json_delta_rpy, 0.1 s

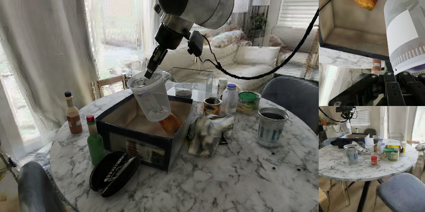R 677 112 270, 43 25 -87, -62 78 -8, 6. Camera 116 499 485, 72 -54 -44, -61 -79 -3

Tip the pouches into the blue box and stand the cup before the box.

{"arm": {"position": {"x": -0.2, "y": -0.3, "z": -0.4}, "grip": 0.00}}
